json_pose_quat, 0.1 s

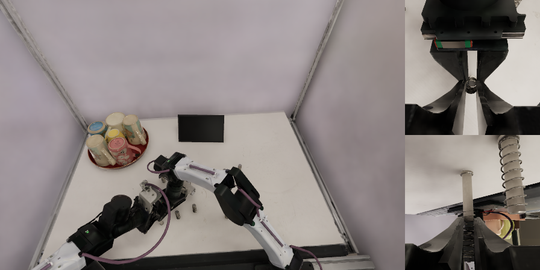R 206 119 62, -38 32 -87, -70 -72 4, 14. L 198 129 100, 57 -56 -60, -70 -72 1, 15. Camera -105 -46 859, 66 -1 -75, -5 -100 -3
{"right": {"position": [0.206, 0.119, 0.062], "rotation": [0.077, -0.894, 0.369, 0.243], "gripper": 0.014}, "left": {"position": [0.198, 0.129, 0.100], "rotation": [0.174, 0.830, -0.335, 0.411], "gripper": 0.015}}

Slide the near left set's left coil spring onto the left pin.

{"right": {"position": [0.204, 0.118, 0.065], "rotation": [0.079, -0.891, 0.369, 0.254], "gripper": 0.000}, "left": {"position": [0.192, 0.133, 0.084], "rotation": [0.165, 0.843, -0.340, 0.383], "gripper": 0.013}}
